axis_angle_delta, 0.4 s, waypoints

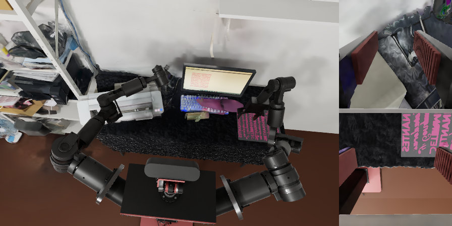R 446 -431 213, 2 1 -100, 0 -100 -1, 86. L 756 91 186, 56 -9 -82, -41 -89 -19, 43. Camera -160 6 1352, 46 3 -89, 9 -100 2

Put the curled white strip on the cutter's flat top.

left position: -1.1 -3.4 -0.9; rotation: 0.07 -0.61 0.79 2.6; gripper: 4.4
